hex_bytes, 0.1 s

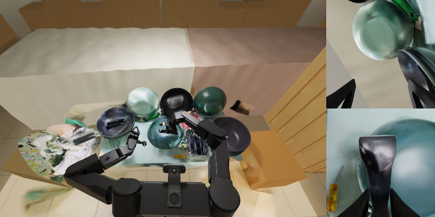R 29 1014 611, -36 93 -8, -13 3 99, 28. L -218 958 585, 7 19 98, -40 91 -15, 71. Camera 1171, -1 77 64, 100 1 0

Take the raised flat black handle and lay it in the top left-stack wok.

89C81181D7FB821804FFF87E7CF7B87F57E681E415
